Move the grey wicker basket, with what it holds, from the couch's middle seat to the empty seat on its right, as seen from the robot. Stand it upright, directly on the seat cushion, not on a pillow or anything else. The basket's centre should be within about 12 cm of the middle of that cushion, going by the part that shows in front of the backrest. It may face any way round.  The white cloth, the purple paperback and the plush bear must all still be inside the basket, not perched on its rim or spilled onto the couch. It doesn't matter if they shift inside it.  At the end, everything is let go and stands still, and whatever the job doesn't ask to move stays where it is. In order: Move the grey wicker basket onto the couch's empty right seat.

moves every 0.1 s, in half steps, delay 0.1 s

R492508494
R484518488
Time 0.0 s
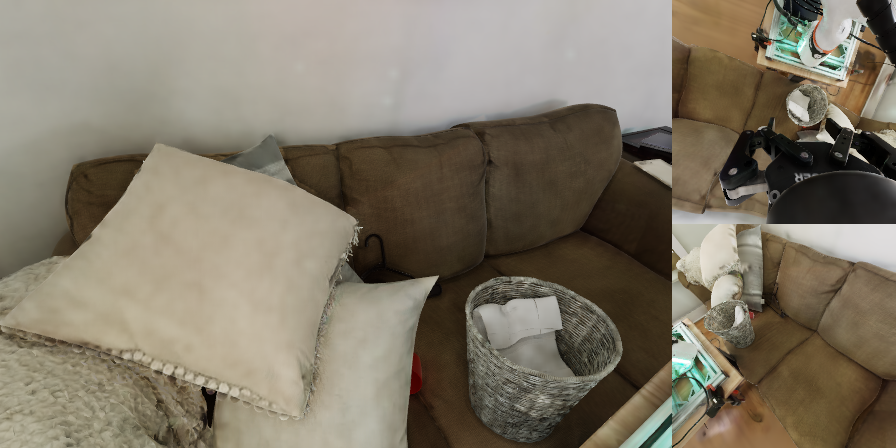C534 R645541409506597477430488429088e678478312

R464542474504502499500
R445564461506504498500
R423588443510508499495
R409602426514510498495
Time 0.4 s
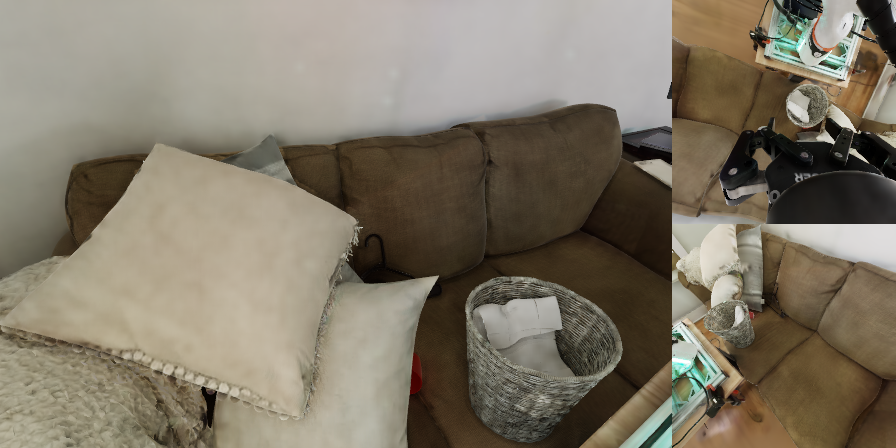C534 R639548406508597478430490429088e678479310

R404610417516512499493
R402614412518514498500
R404616411521514500500
R407616412523516499500
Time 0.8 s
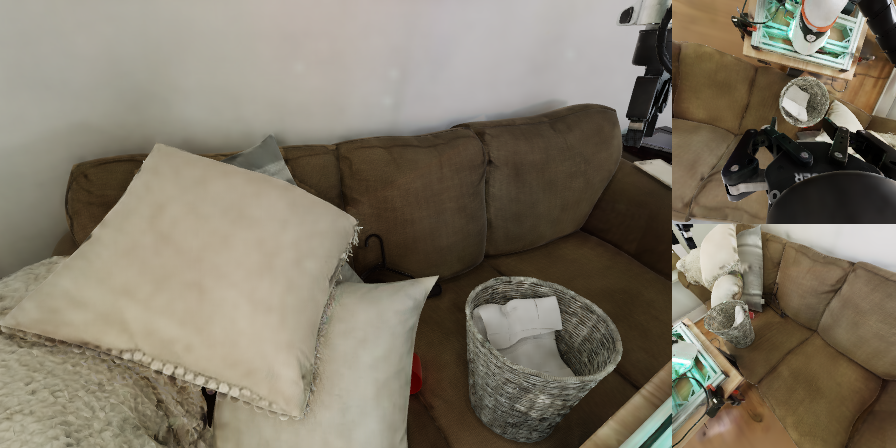C534 R623565396511598485427497432081e679480306

R407616414522516497495
R410616416522518497495
R409616418520518498495
R410616422520516498500
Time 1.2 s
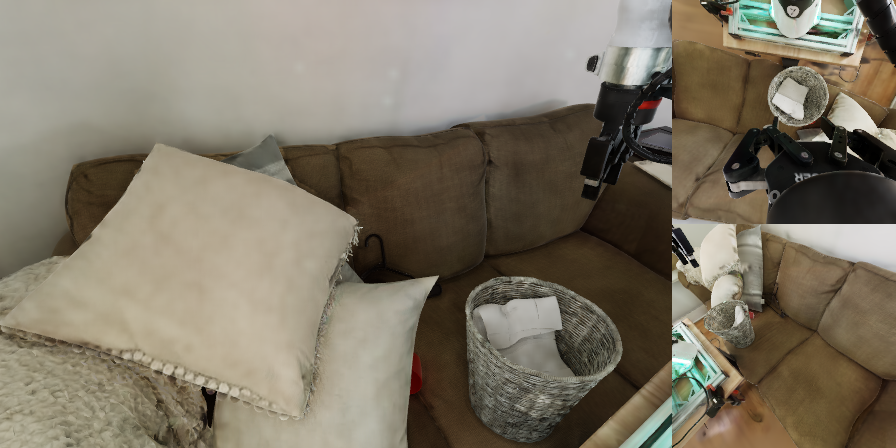C534 R608582384513599495423507436076e678480304

R408618424518516496500
R407618425518516496500
R405622428513516496500
R403626428511514496500
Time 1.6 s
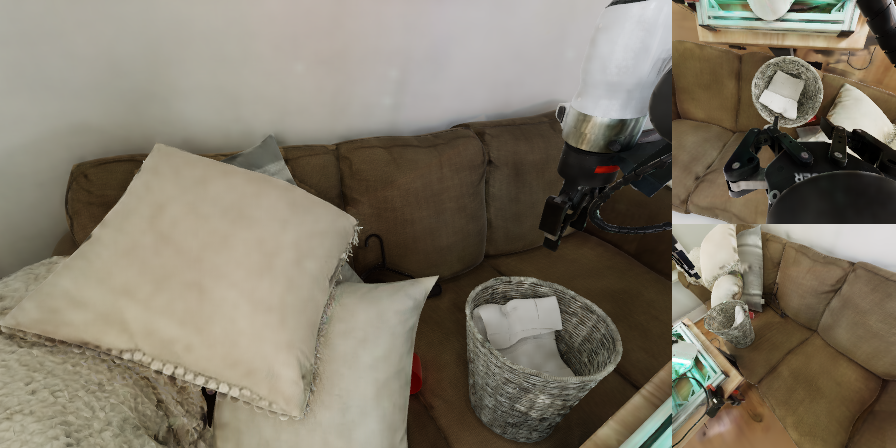C534 R594599372515599506420516442074e671479308

R412628434508514498500
R419630444507512496500
R435620460505508496500
R443612472501506497500
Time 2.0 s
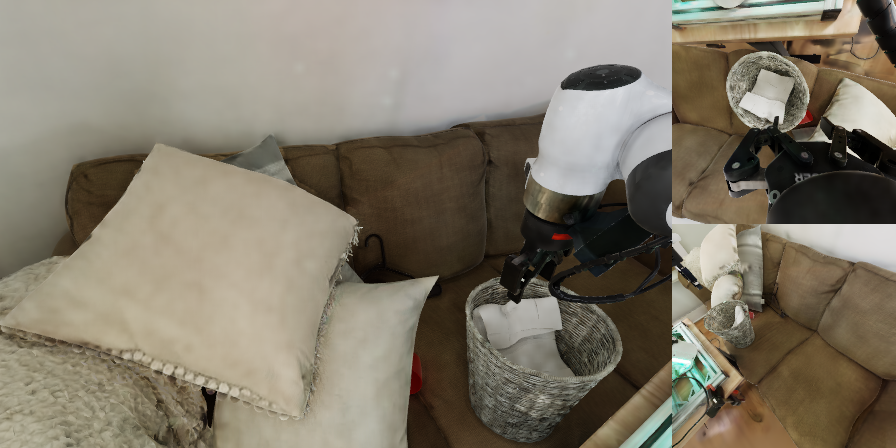C534 R584615363517598510418520446074e659477317

R455596485497506499500
R468584491496506499500
R477562499
R484544503
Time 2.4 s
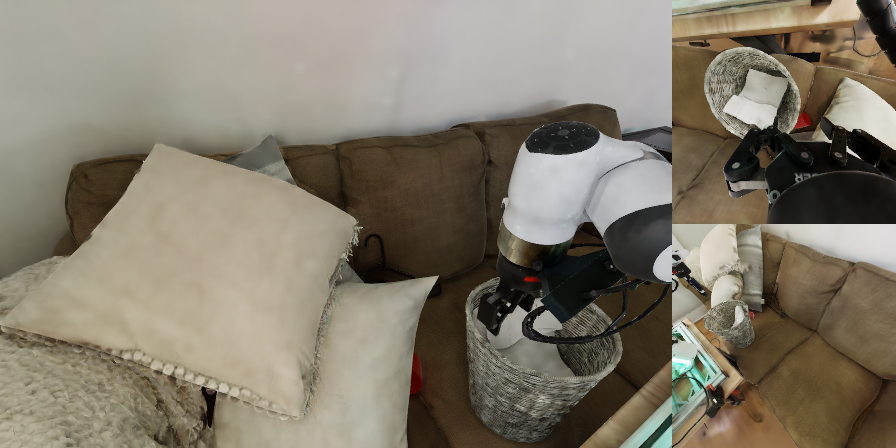C534 R579630359518598510417521448074e645478333

R487524504
R490510507
R492500509
R495498510
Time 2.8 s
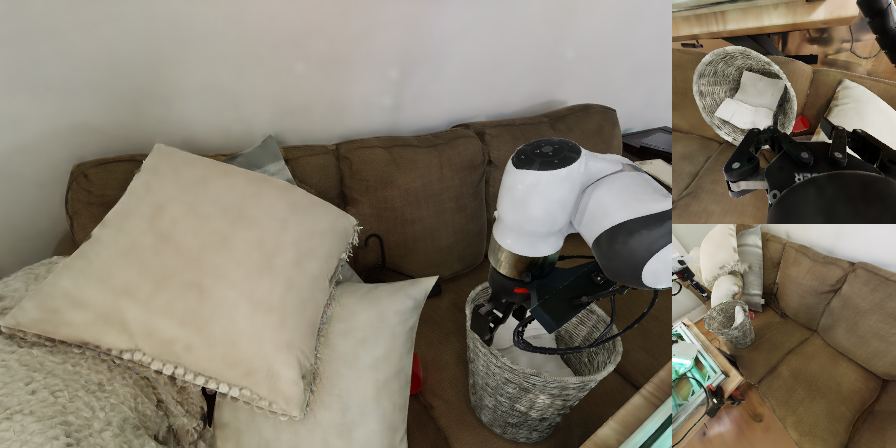C534 R578633359518598508417520448074e641480338

R497498511
R499498509
R500498506
hold
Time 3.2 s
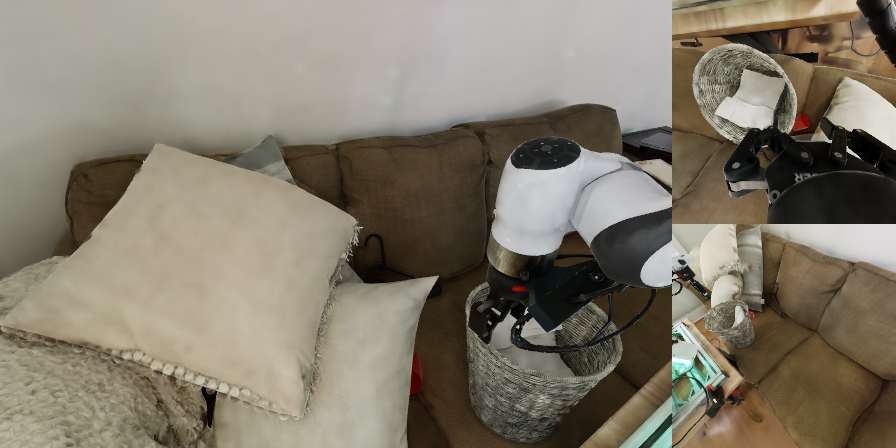C534 R578633360518598509417520449074e641480339

hold
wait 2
R502512499
R504524501
R511550503
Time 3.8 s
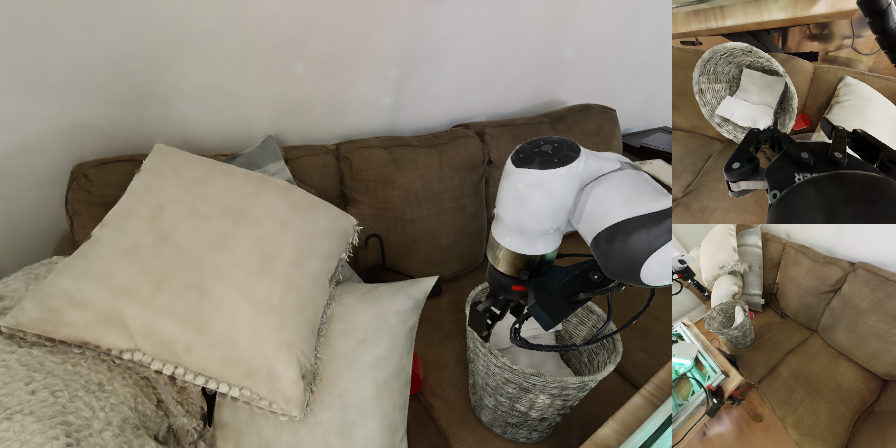C534 R578633360518598510417520449074e641480339

R518574503
R522594503
R525606498494502500500
R520604496494502500500
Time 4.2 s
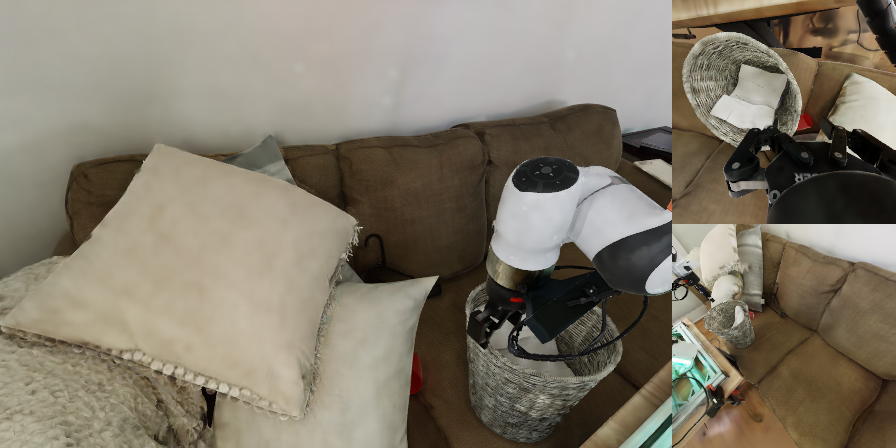C534 R581643363517598512417520448074e636484348

R513600496
R508586498
R504578501
R503564501
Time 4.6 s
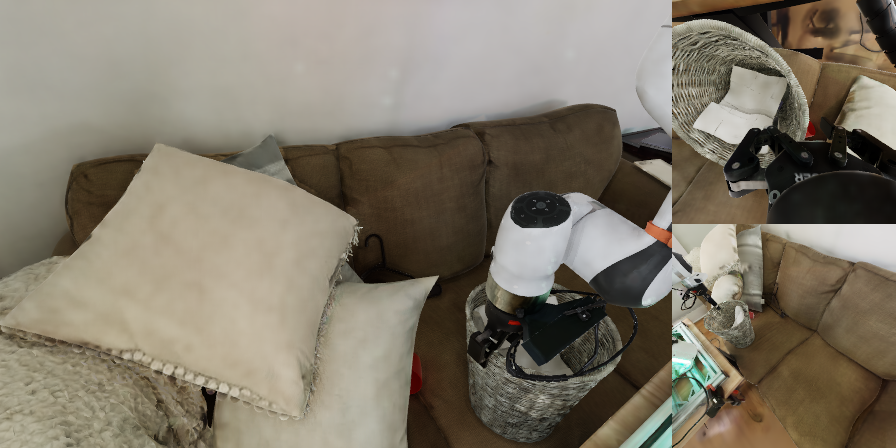C534 R583656363516598510416519448074e628491358

R503554501
R501540502
R501528502
R500518500500500500460
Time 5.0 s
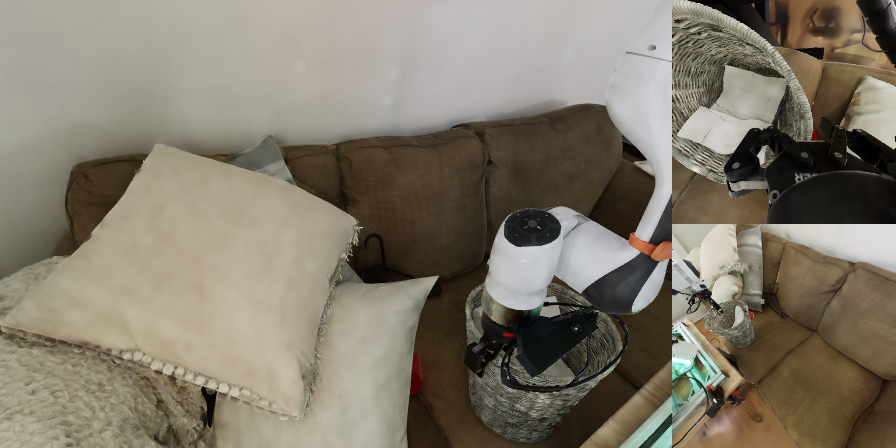C534 R584661363517598509416519449074e624495362

R500510500502498499460
R502506499502498499460
R502506499501500497460
R503506501501500497460
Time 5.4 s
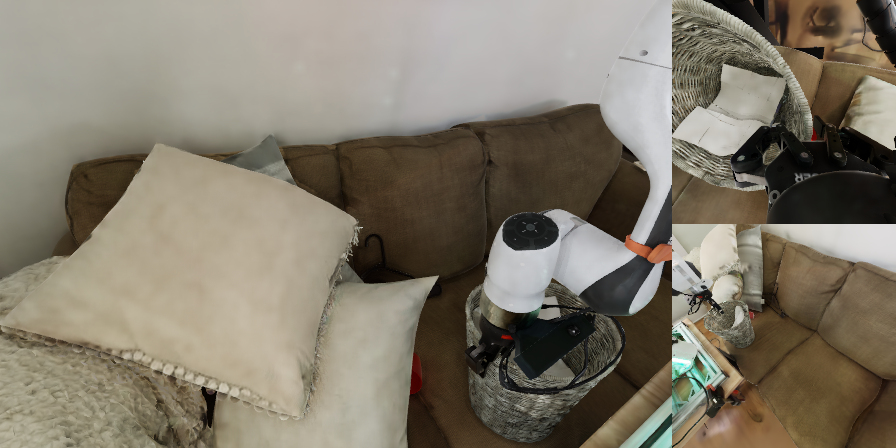C534 R584663363517598509417519448044e623496362

R503504501499500498460
R502504499499500498465
R502502499500500500474
R502502499500500500483
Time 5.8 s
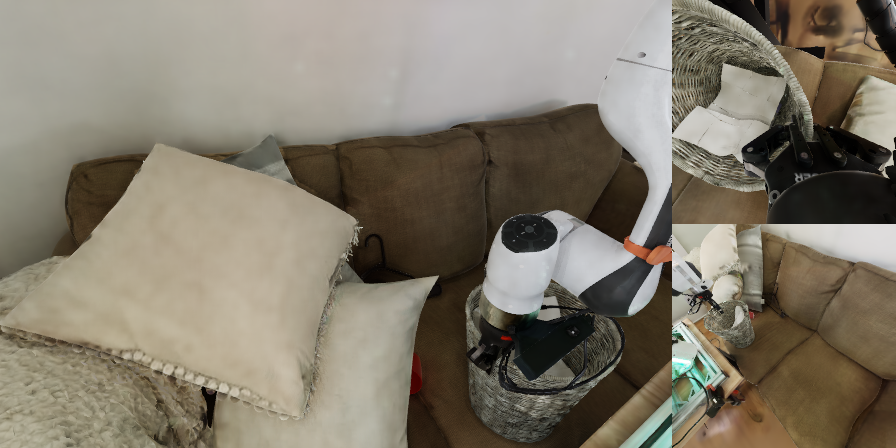C534 R584663363517598510417519448013e622497362

R502500499500500500491
R503500501500500500492
R503500501500500500492
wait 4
R501492502
R499484504
R498464513
R494444521
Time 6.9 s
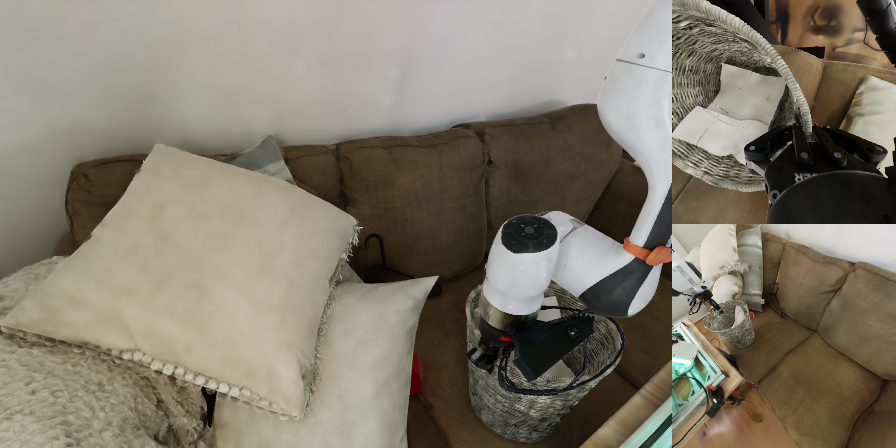C534 R583663363517598510417519448008e622496362

R497422530
R503404537
R514400537
R530400541505494496491
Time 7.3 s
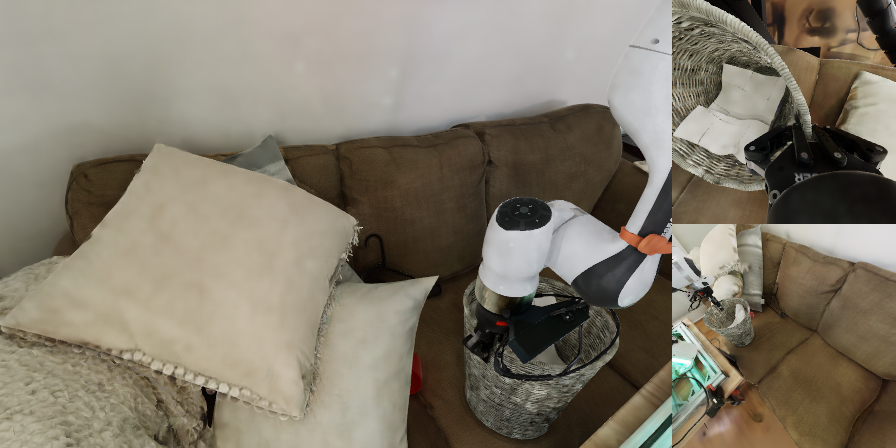C534 R581658366515599506415516450009e626494361

R539416536508494493491
R541430529508496493491
R533446517508496493492
R526458508506496494491
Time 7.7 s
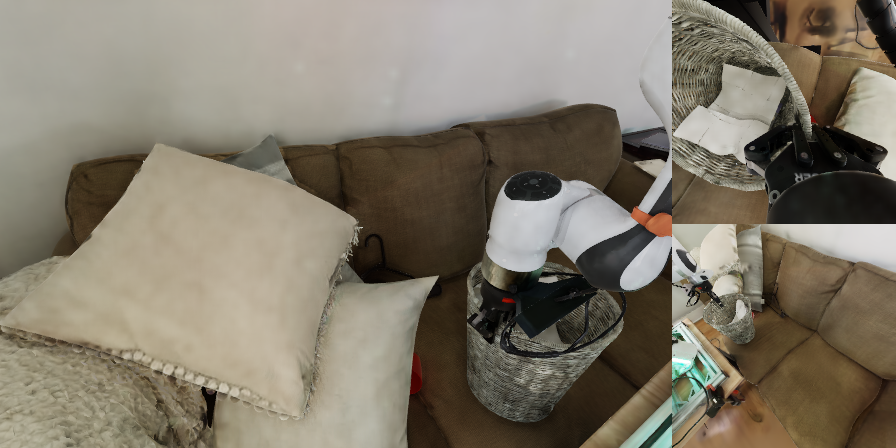C534 R583650371514599507415516450009e633488357

R521464506506494494492
R517466507506494494491
R516468510506496494491
R514466510506496494492
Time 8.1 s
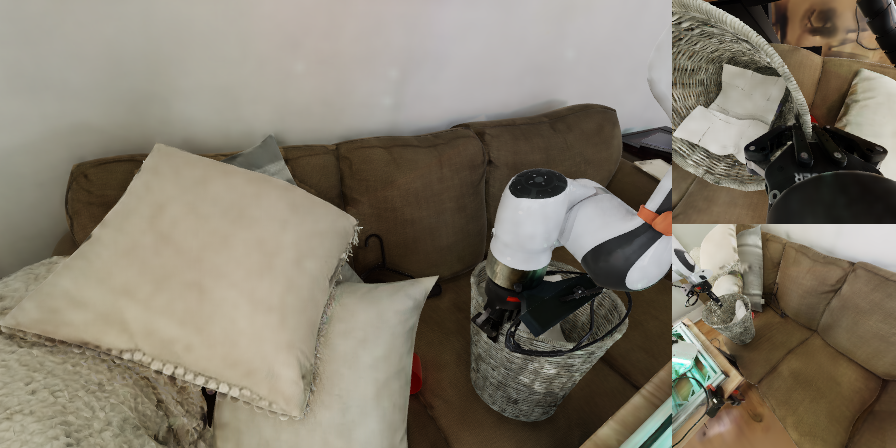C534 R584650370515599507415516449009e634487356

R510468511507496496492
R506472513506496498492
R502480512
R501488508
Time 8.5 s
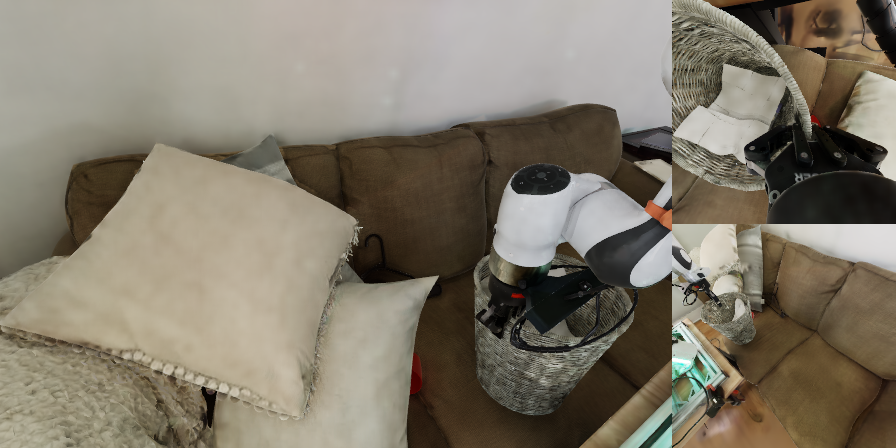C534 R586646371517598509417519448009e636485353

R497498503
R496504499
R495506497
R495506497
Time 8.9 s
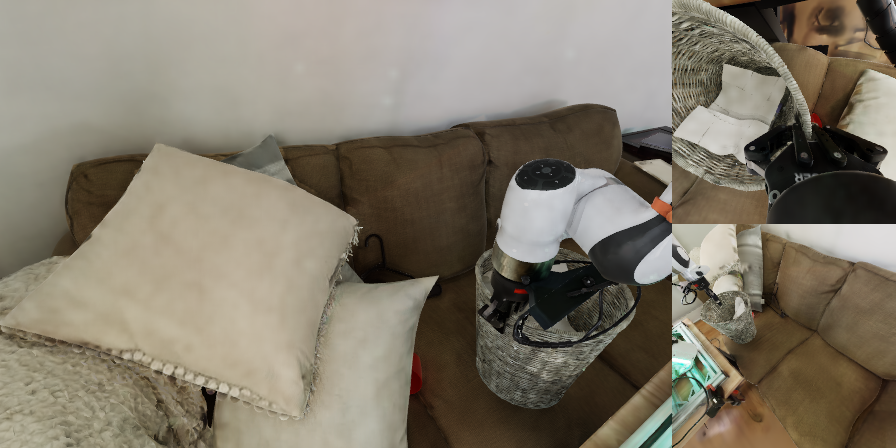C534 R586645372517598510417520448009e637484352

R503506503
R511506509
R533506525
R553506540
R578504559
R595502572
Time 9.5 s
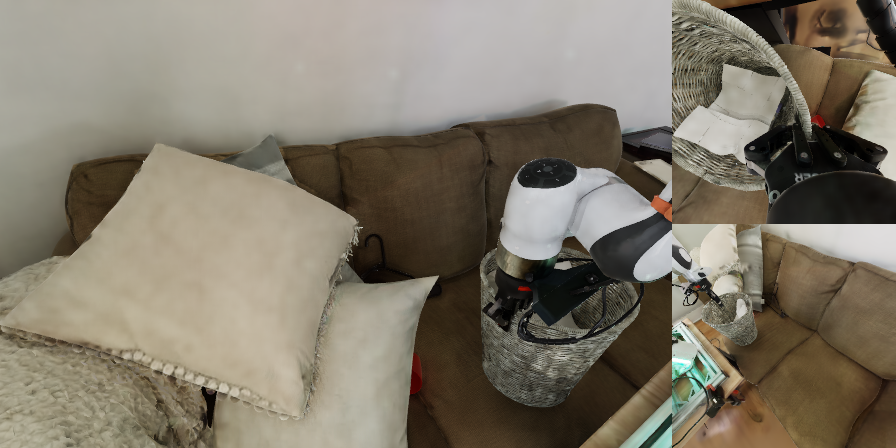C534 R593646376519598508417520449009e639484353

R612498586
R624494592
R629494595504498505491
R631492594504496505491
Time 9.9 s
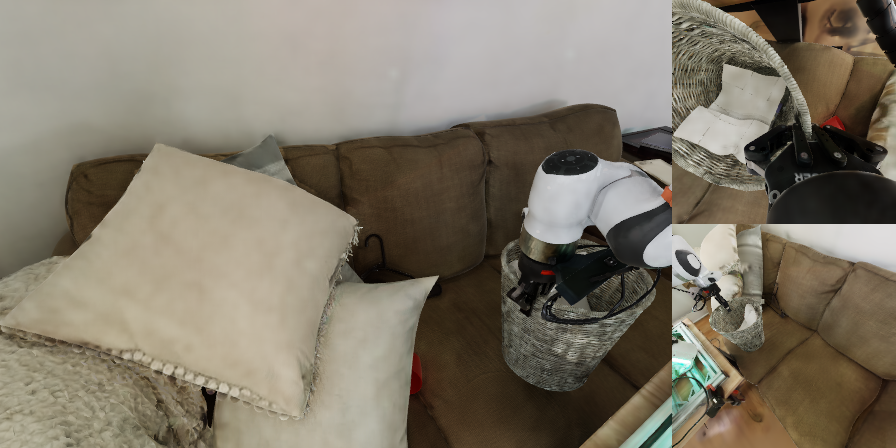C534 R610647389519598508416521449009e645483355

R631494592504496505492
R628494591504496505491
R626494592504496505491
R627494594502496506492
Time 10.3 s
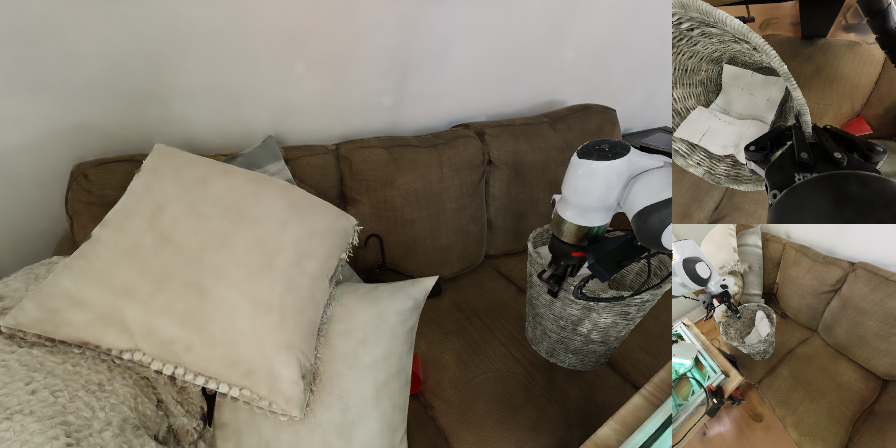C534 R631646403519598508416521450009e653483358

R626496598503496503492
R626496604503494503492
R625500607503494503492
R625506609504494505492
